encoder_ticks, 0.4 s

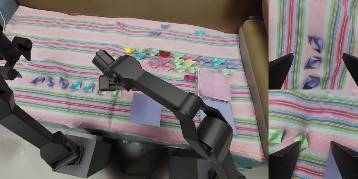R joints 58 134 119 -60 13 45, 306 134 72, 32 8 -94, 20 -98 -2, 52. L joints 40 117 103 -70 -10 -55, 296 571 118, -3 19 -98, 99 11 0, 86. Camera 52 45 600, 42 7 -91, 17 -99 0
2704,3573,3400,1362,2196,2557,52,2509,3375,3222,1247,1939,1425,86

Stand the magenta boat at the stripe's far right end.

2457,3530,3319,1324,2210,2795,54,2509,3375,3222,1247,1939,1425,86
